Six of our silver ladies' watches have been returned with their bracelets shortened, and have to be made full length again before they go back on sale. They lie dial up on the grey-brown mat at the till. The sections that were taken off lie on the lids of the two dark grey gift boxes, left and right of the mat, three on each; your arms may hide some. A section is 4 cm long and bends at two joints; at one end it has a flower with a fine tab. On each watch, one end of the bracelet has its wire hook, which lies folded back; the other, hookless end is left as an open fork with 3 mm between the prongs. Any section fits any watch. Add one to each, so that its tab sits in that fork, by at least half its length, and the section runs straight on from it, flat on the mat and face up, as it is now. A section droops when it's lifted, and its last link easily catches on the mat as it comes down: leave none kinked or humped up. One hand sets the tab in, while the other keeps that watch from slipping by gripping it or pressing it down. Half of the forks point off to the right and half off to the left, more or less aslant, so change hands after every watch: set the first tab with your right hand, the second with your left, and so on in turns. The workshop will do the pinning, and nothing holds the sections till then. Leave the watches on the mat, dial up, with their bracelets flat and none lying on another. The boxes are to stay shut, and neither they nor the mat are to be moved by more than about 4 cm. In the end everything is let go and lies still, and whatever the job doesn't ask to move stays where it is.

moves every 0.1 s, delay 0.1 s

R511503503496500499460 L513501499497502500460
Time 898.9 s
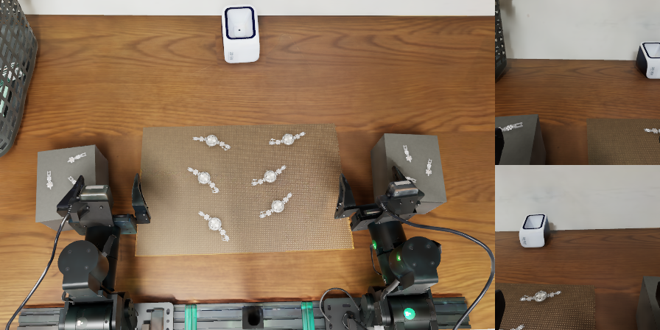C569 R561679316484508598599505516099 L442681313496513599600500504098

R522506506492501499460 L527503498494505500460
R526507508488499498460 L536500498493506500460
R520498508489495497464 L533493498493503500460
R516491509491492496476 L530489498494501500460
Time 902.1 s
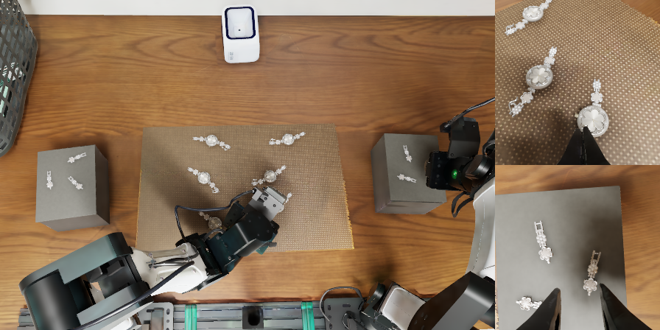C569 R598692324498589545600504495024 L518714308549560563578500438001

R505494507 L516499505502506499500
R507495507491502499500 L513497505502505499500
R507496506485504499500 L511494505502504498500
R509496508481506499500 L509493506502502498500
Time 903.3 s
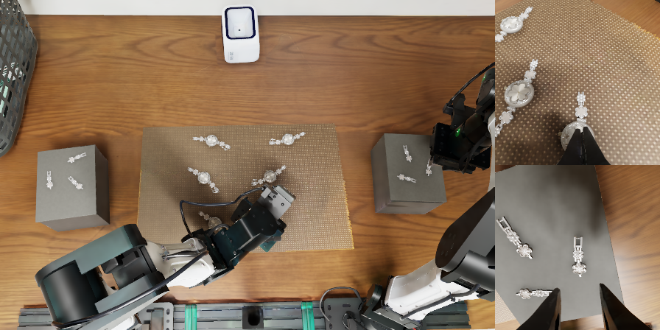C569 R601691324498600499596502471024 L523714309554559560574500433001

R503498505500502498500
R502499505
R502499505
R502499504
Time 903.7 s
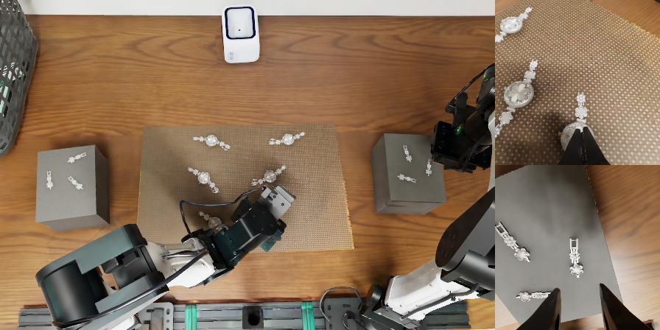C569 R601691325499600498595501468024 L523714309554559560574500433001

R501499503
hold
hold
hold
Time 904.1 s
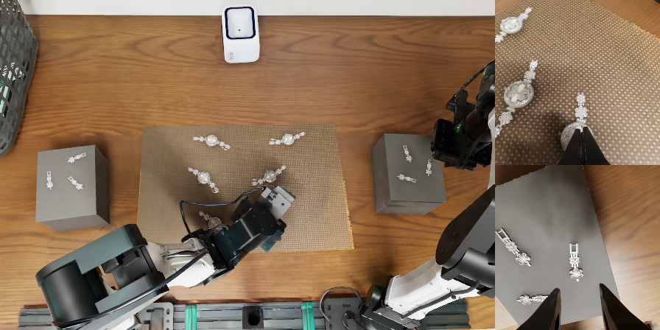C569 R601691326500600499595500469024 L523714309554559560574500433001

hold
R498504495500498500500
R496508491500496500500
R494510487499495500500
R495507487500495500500
R496503490501495499500
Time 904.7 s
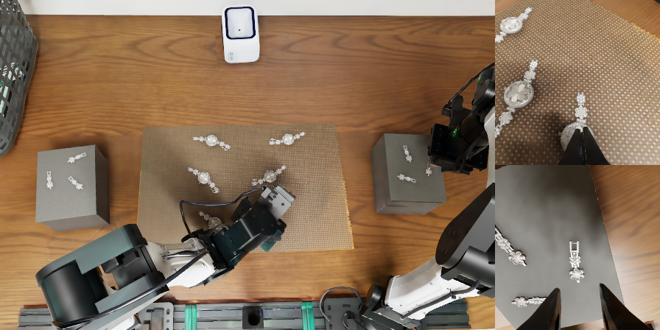C569 R601694324499600496595500470024 L523714309554559560574500433001

R496503491502494499500
R496505491502494500500
R496504492501495500500
R497504495501496500500
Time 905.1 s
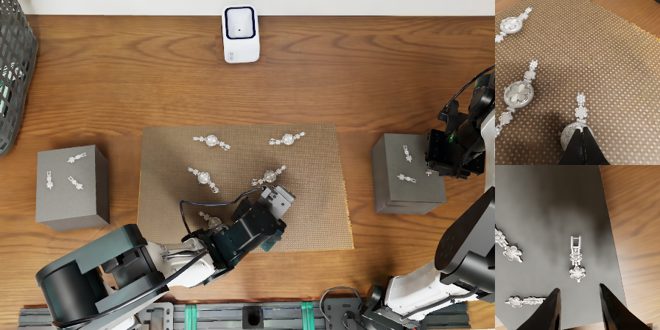C569 R600695322499600496596500473024 L523714309554559560574500433001

R498504497502497500500
R498504497501497500500
R497503496
R497502495
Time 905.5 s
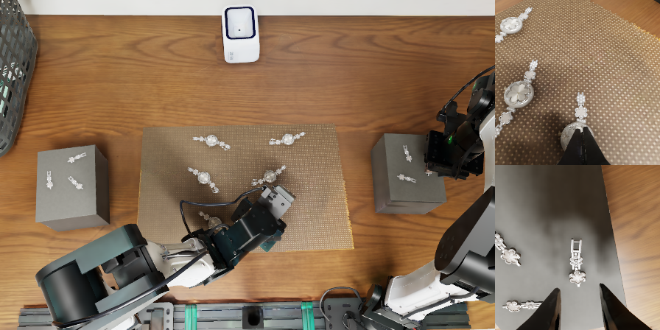C569 R600696323500600497596500473024 L523714309554559560574500433001

R497502495
R497502495
R497502495
R498500497
R499498499
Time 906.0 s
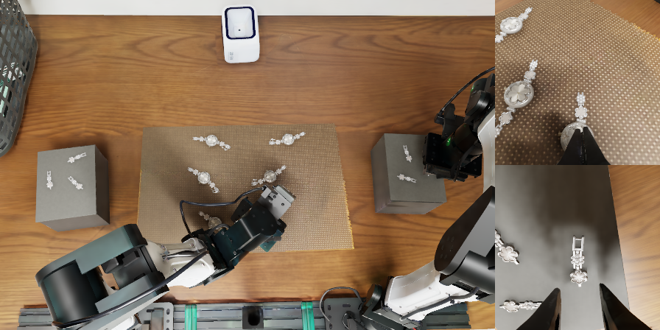C569 R600697322499600496597500475024 L523714309554559560574500433001

R499498500
hold
hold
hold
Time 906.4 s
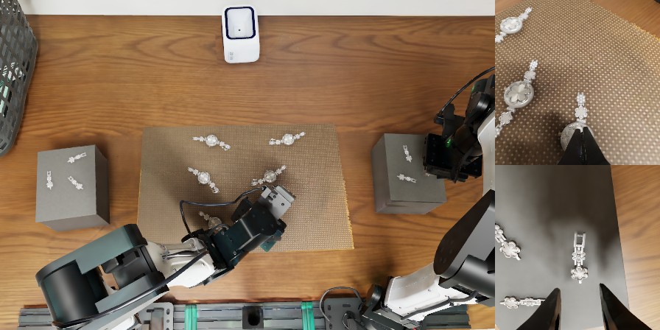C569 R600697321500600497597500476024 L523714309554559560574500433001

hold
R501503504 L502503503500499500500
R502505508 L504506505
R501505507 L503506504
R501507505 L502506504500498501500
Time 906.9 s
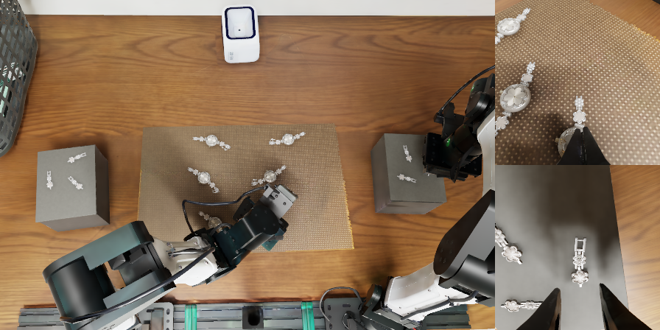C569 R600697322500600499597499476024 L524715310554558560574500433001

R502508504 L502505505
R502508503 L502506506
R501510501 L500507505
R501510501 L498509504
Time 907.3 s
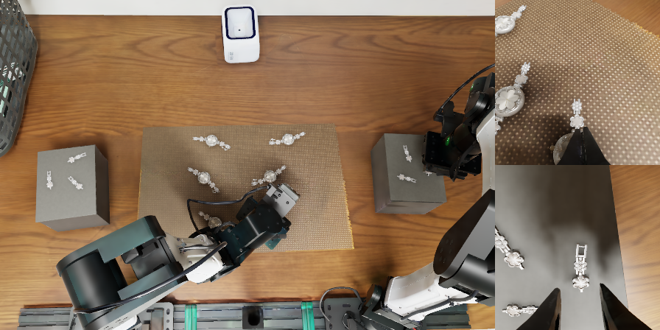C569 R600697323501600500597499476024 L525717311554559560574500433001

R500510500497501501500 L497506503
R500511499497501501500 L497504502
R500512499497501501500 L497501502
R500511498497501502500 L497501502
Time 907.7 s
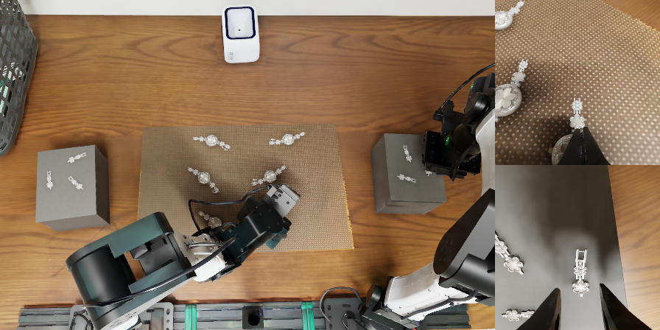C569 R600698324501600501597499477024 L526718311554559560574500433001

R500510498497501502500 L497501502
R500509499497501501500 L497501502
R500509499497501501500 L497501502
R500508499497501501500 L498501502
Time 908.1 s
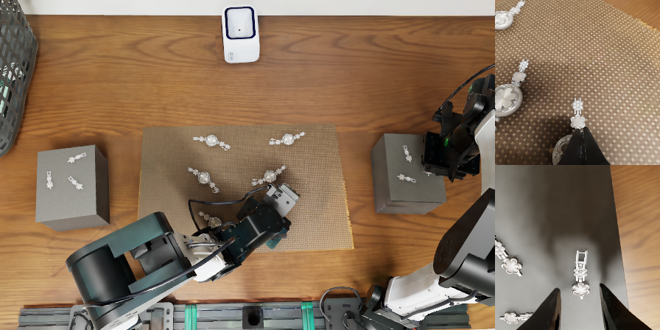C569 R600698324501600501597499477024 L525718311554559560574500433001

R500508499497501501500 L498501501500499500505
R500507499497501501500
R500504499
hold
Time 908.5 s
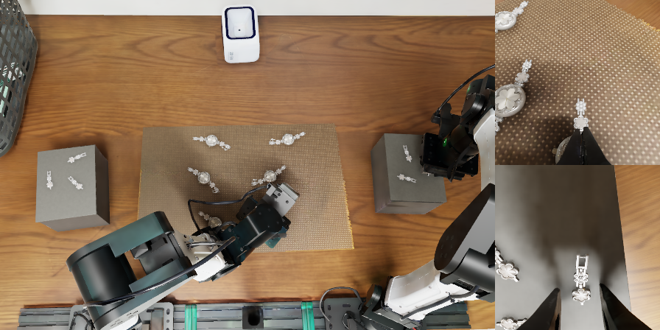C569 R600700324500600499597499477024 L525718312554558561575500434001

hold
R500502500499501501485
R500502500499501501485
R500502500499500500493
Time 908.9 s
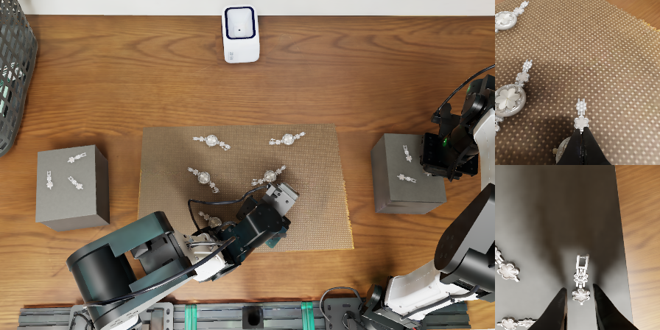C569 R600700324500600499597500476014 L525718312553558561575500434001

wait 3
R500499500
R500497500
R501495501
R501493501
R501490503
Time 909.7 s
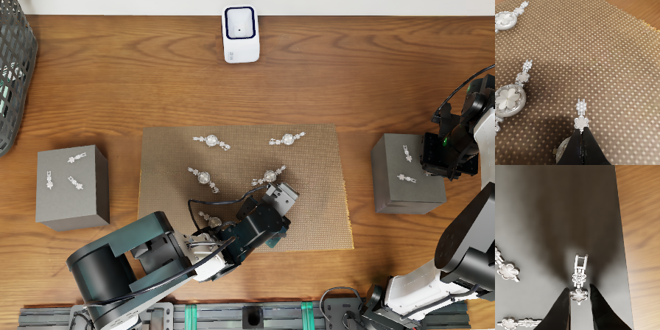C569 R600700323500600498597500476011 L525718312554558561575500434001

R502486505
R503487507
R503488508504500498500
R503490506503500499500
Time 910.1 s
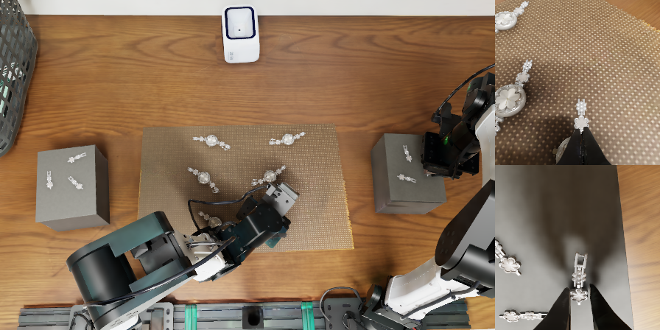C569 R600699323499600495597500476011 L525718312554558561575500434001

R503490506503500499500
R503490506503500499500
R503490506504500498500
R502492505503500499500
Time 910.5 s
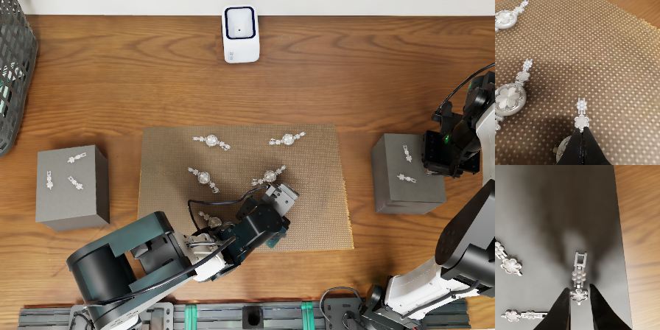C569 R600698324499600496597500476011 L525719312553559561575500434001

R501494502
R501494502
R500496501
R501496500
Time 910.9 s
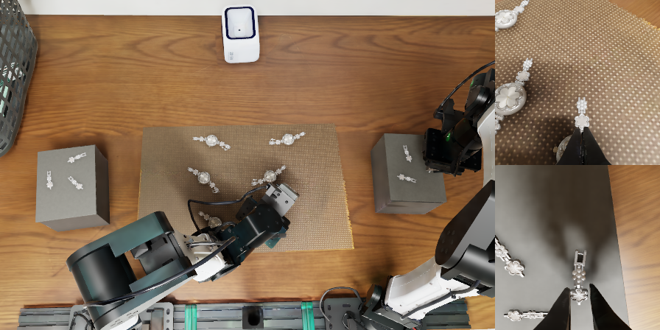C569 R600697324499600497597500476011 L525719312553559561575500434001

R500497500
R500497500
R500497500
R500498500
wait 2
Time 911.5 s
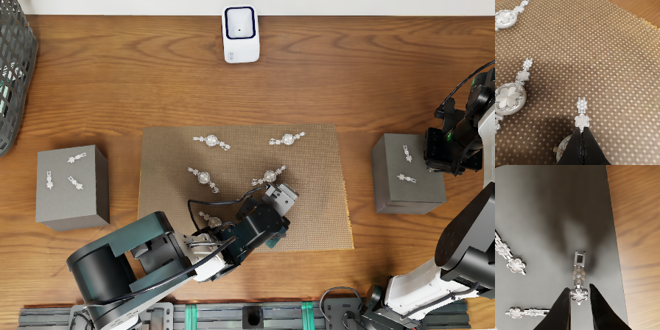C569 R600697325500600498597500476011 L525719312553559561575500434001

hold
hold
R499489500 L499502499500499500500
R499478500 L498503499
R485478506501503499500 L497505498500498500500
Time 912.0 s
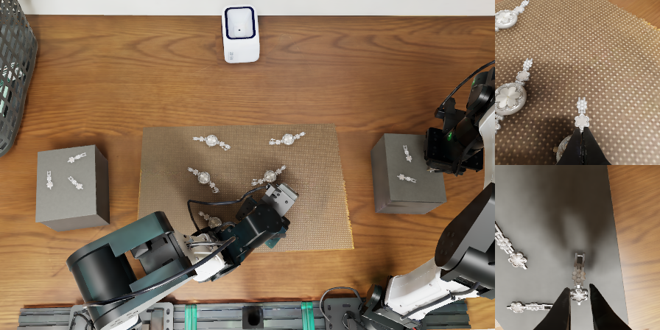C569 R600695324499600497597500476011 L525719312553558561575500434001

R472485510501507498500 L497506498
R470494508500507499500 L498505498
R468499507499510499500 L499504497
R466500507498512499500 L500504497
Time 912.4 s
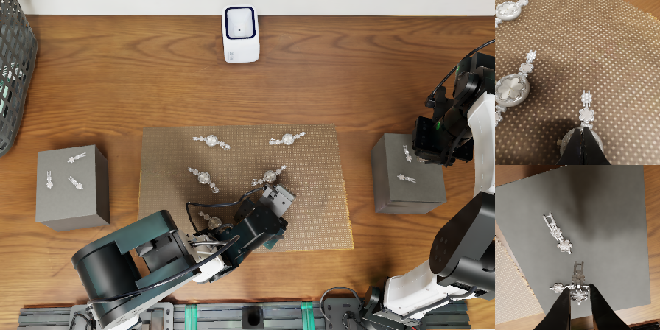C569 R592689327500600498597499474011 L524720311553558562576499436001

R459500508498513499500 L500504497
R473500506499511499500 L500503497
R475506506499512499500 L500503497
R471510507498512499500 L499504496
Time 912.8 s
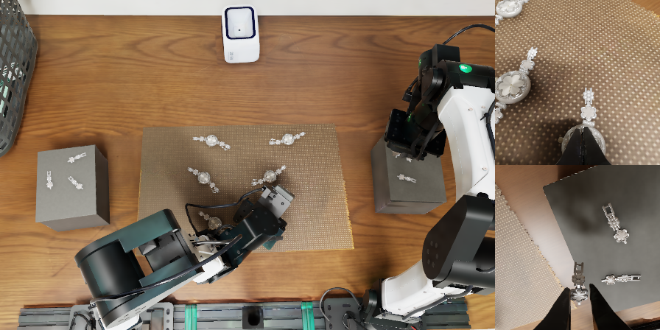C569 R580689329500600497594499466011 L523721311552558562577499436001

R464513507497512499500 L499506496
R463522508497513499500 L498507495
R466530509496514499500 L498508495
R470534506495513499500 L497509494
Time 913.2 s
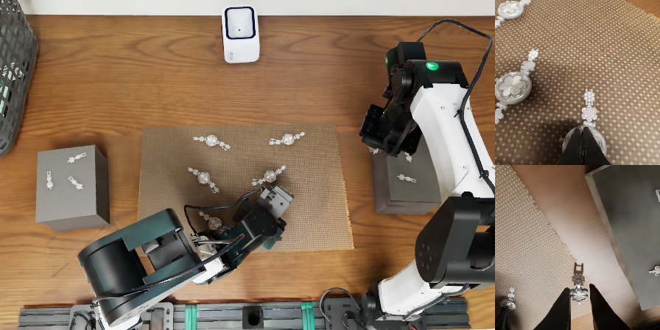C569 R568690332501600499591499458011 L523721312553557563577499436001

R471539502493513499500 L498509494499501503500
R470542500492513499500 L497509494498501503500
R472542497492513498500 L498509494498501503500
R471543496492513498500 L498509494498501503500
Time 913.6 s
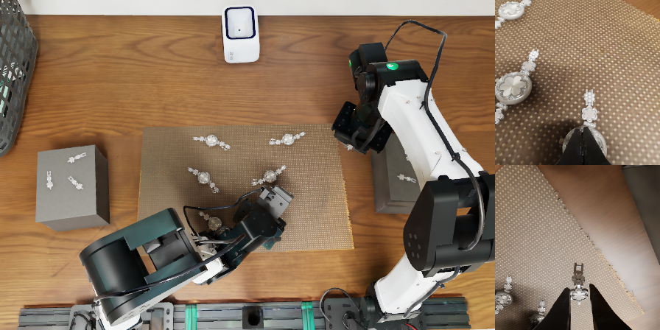C569 R558697336501600499586499449011 L523721312553556563577499436001

R471543496492513498500 L498509494499501503500
R476540495493511498500 L498509494499501503500
R483539491493509498500 L498508494498501503500
R487538488494507499500 L497508494498501503500
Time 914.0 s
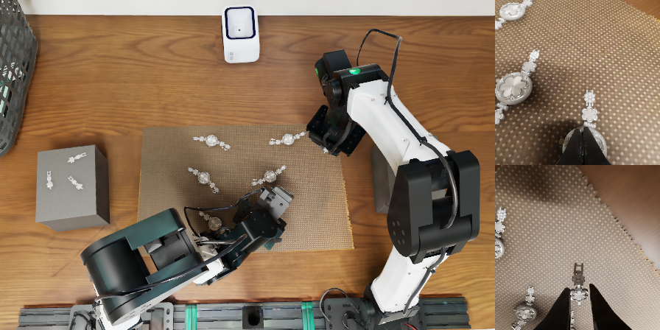C569 R547707338501600498580498440011 L523721312553556564577499437001

R490538483493505498500 L498508494498501503500
R490538478492503498500 L499506495498501502500
R491534476493502498500 L498506496
R491530476493502498500 L498506496
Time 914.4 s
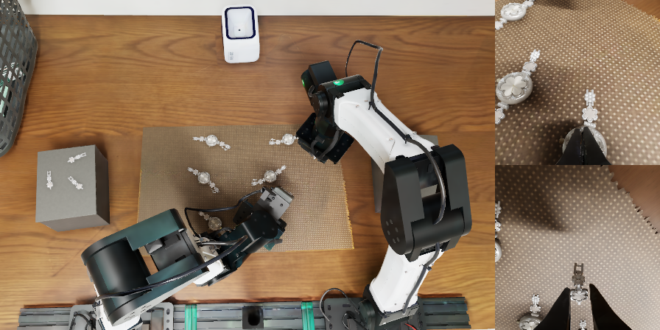C569 R544713336501600498578498438011 L523721312552556565578500437001

R492526476494501498500 L498506496
R493522479495501499500 L498506496
R494519479496501499500 L498506496
R494516481497501499500 L498506496
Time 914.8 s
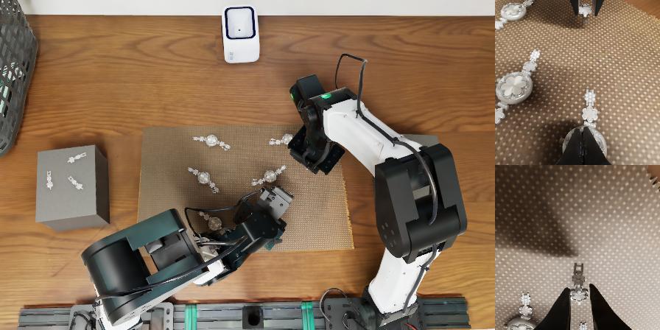C569 R541717332502600496578496437011 L523721312552556565578500437001

R493514481 L498506496
R494511482 L498506496
R495509483499501500500 L498506496
R495508484 L498506496
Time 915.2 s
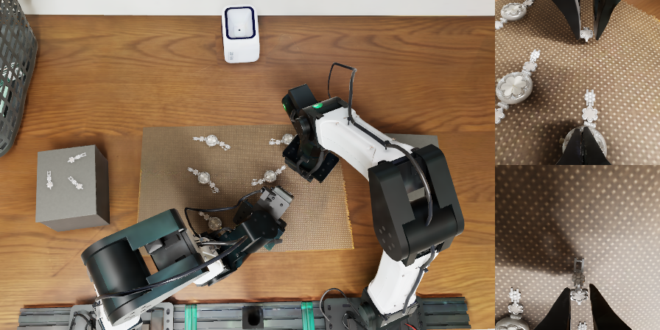C569 R538720328502600495578495437011 L523721312552556565578500437001

R495508484 L498506496
R495508484499500500500 L498506496
R497508486 L498506496
R498507486499500500500 L498506496
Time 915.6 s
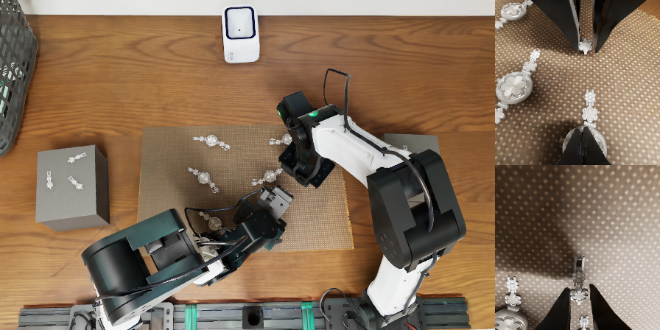C569 R536721326502600497578497437011 L523721312552556565578500437001

R497507486 L498506496
R498507486499500500500 L498506496
R499507489 L498506496
R501507490 L498506496
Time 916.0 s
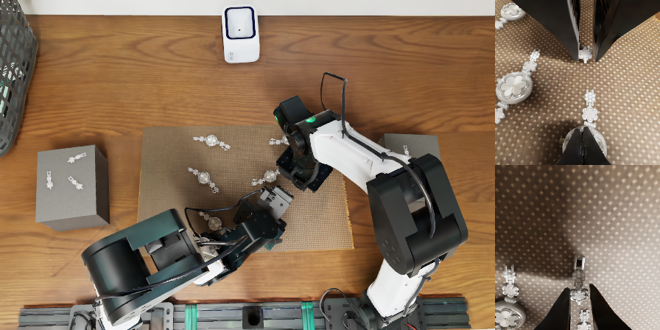C569 R535721325501600499578498437011 L523721312552556565578500437001

R502507491 L498506496
R502507491 L498506496
R502506491 L498506496
R502506491 L498506496
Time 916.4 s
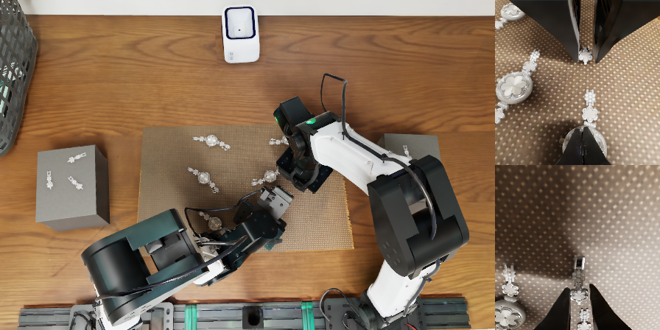C569 R535721324500600499577499437011 L523721312552556565578500437001

R502506493 L498506496
R502504497 L498506496
L498506496
L498506496
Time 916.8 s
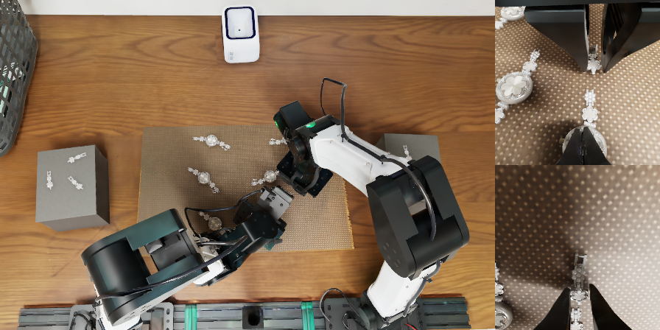C569 R535722322501600497577497437011 L523721312552556565578500437001

L498506496
L498506496
L498506496
L498506496
R498501499 L498506496
R496502497 L498506496
R494502496 L498506496
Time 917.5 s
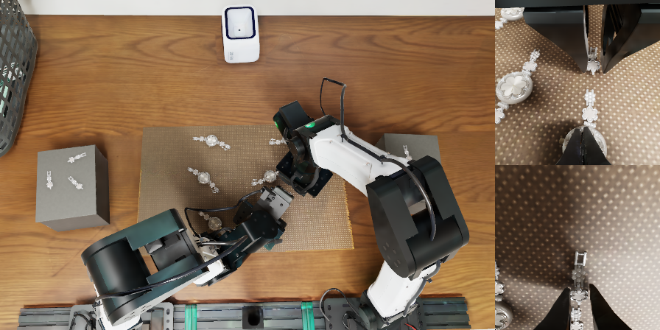C569 R535722322501600497578498437011 L523721312552556565578500437001

R494503495 L498506496
R496503495 L498506496
R499503496 L498506496
R502503497 L498506496
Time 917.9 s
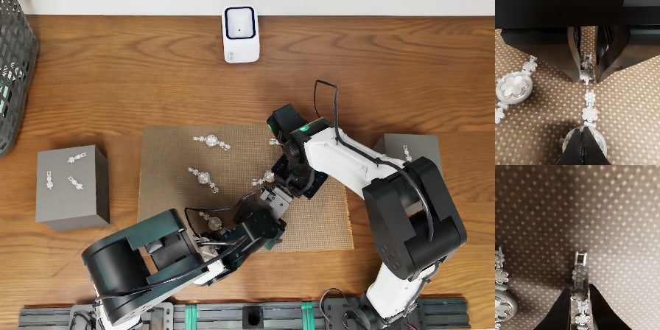C569 R532722321501600498578498437011 L523721312552556565578500437001

R502503498 L498506496
R502502498 L498506496
R502502498 L498506496
R502502499 L498506496
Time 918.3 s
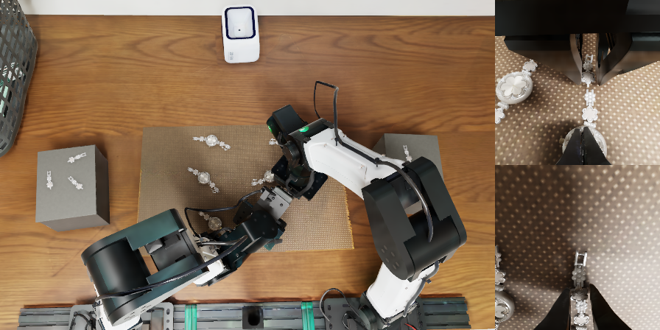C569 R532723321501600497578498437011 L523721312552556565578500437001

L498506496
L498506496
L498506496
L498506496
R500502499 L498506496
R500503497 L498506496
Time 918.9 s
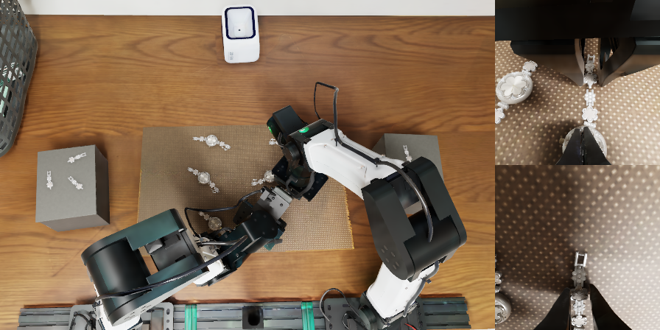C569 R533723321501600497578498437011 L523721312552556565578500437001

R500503497 L498506496
R499502499 L498506496
L498506496
L498506496
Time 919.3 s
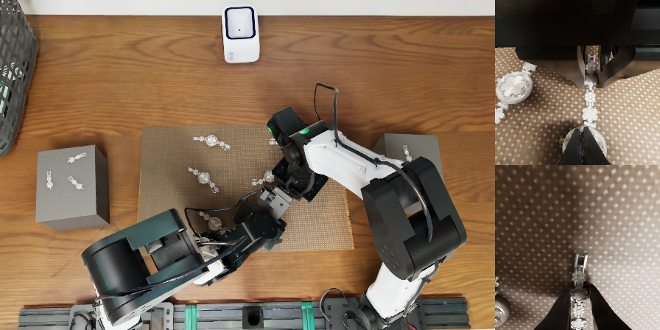C569 R533724320501600498577497437011 L523721312552556565578500437002

L498506496
L498506496
L498506496
L498506496
L498506496
L498506496
R497500497 L498506496
R495500495 L498506496
R495500495 L498506496
R496500496 L498506496
R496500496 L498506496
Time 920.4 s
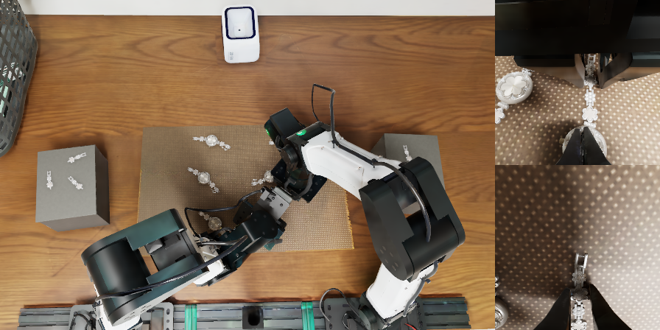C569 R533724320503600499577497437011 L523721312552556565578500437001

R496500496 L498506496
R496500496 L498506496
R496500496 L498506496
R496500496 L498506496
R496500496 L498506496
R495500495 L498506496
R494500493 L498506496
R494500493 L498506496
R494501493498500503500 L498506496
R494501493498500503500 L498506496
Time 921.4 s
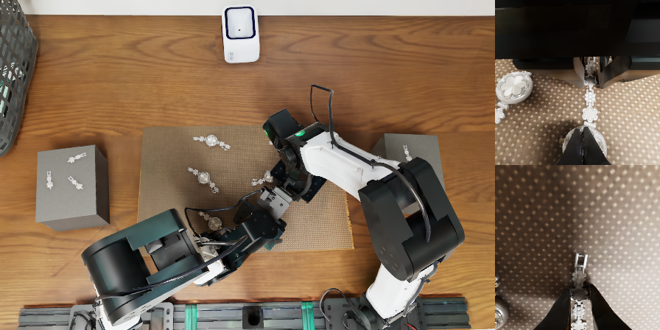C569 R533724320505600499577496437011 L523721312552556565578500437002

R494501493498500503500 L498506496
R494501493498500503500 L498506496
R494501493498500503500 L498506496
R494501493498500504500 L498506496
R494501493497500504500 L498506496
R496501495497500504500 L498506496
R498501498498500504500 L498506496
R500500500498500504500 L498506496
R502500502498500504500 L498506496
R503499503497499504500 L498506496
R505498506497499503500 L498506496
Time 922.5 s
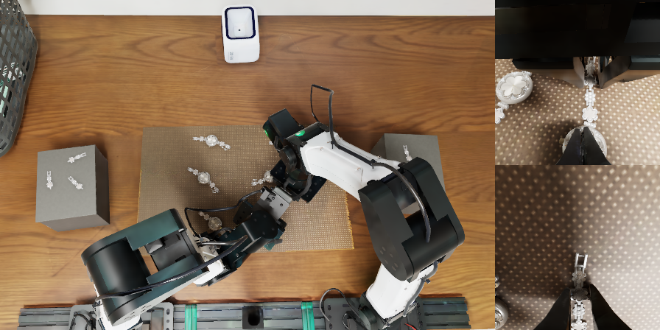C569 R533724320504600499577496436011 L523721312552556565578500437002

R507495511497499502500 L498506496
R511492515 L498506496
R514488519499499500500 L498506496
R513485521499498500500 L498506496
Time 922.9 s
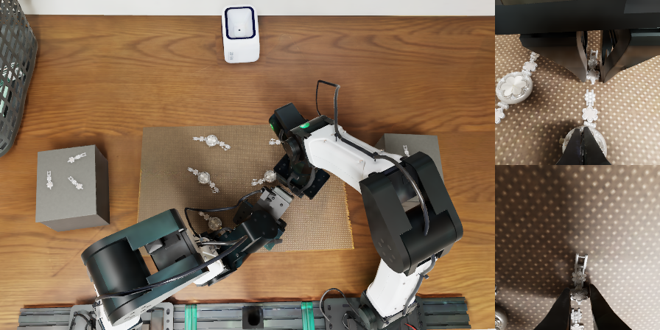C569 R535723321503600494577494436011 L523721312552556565578500437002

R507487519 L498506496
R503491515502498501500 L498506496
R502494510502498501500 L498506496
R502495509502499501500 L498506496
